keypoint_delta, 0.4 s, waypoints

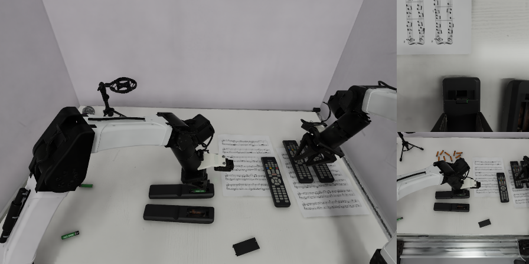R 322 535 502, -50 87 1, -87 -50 1, 44. L 22 614 475, 34 94 3, 0 3 -100, 31. Camera 670, 1 65 76, 100 -2 0

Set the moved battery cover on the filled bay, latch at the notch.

R500500500499500500499500500 L503518503495501502495502492
